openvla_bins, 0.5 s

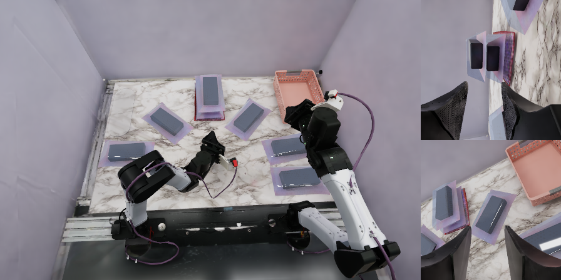R 293 -102 793, 7 -74 67, 89 35 29, 43. L 15 -7 981, 50 -66 56, 4 66 75, 42. Camera 959, 1 -49 -87

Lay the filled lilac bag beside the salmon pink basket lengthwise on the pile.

162 127 103 123 159 111 127 154 137 167 132 119 149 128
